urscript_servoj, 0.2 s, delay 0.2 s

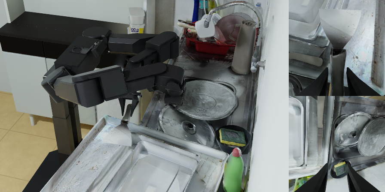R joints -126 39 115 -79 42 33 -83, 603 -218 257, -3 34 -94, -2 94 34, 33. L joints 93 -4 -86 115 94 28 -49, 396 -188 144, 7 -68 -73, -99 -11 1, 33. Torso joints 100. Base. Camera 830 -1436 1181, -22 78 -58, 96 28 0
servoj([-2.2007, 0.6843, 2.0107, -1.3840, 0.7377, 0.5743, -1.4545]) # right
rq_move(171) # right
servoj([1.6213, -0.0705, -1.5088, 2.0143, 1.6330, 0.4891, -0.8601]) # left
rq_move(172) # left
set_torso([0.100])
set_base([0.000, 0.000, 0.0000])

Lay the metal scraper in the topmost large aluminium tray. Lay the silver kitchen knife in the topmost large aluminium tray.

rq_move(168) # right
servoj([1.5664, 0.0187, -1.4904, 1.9200, 1.6225, 0.3866, -0.8686]) # left
rq_move(255) # left
set_base([0.000, 0.000, -0.0001])
